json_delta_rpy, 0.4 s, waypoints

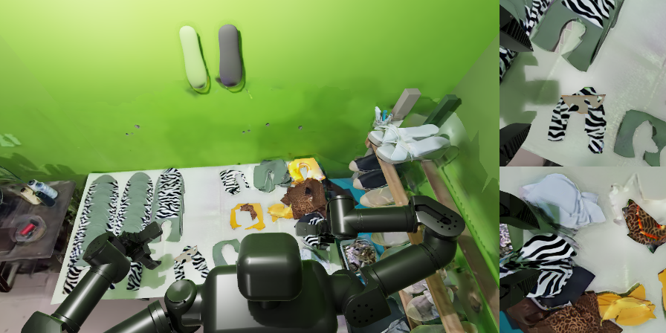R 257 -258 95, 16 -2 -99, 98 -12 16, 58. L 231 419 111, 12 -23 -97, -88 -47 0, 94. Camera -90 49 1233, 54 -3 -84, -6 -100 -1

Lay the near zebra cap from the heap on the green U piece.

{"right": {"position": {"x": 2.8, "y": -0.9, "z": -47.6}, "rotation": {"roll": -0.2, "pitch": 0.0, "yaw": -0.3}, "grip": 0.63}, "left": {"position": {"x": 0.1, "y": -0.1, "z": 0.1}, "rotation": {"roll": 0.1, "pitch": 0.0, "yaw": 0.1}}}
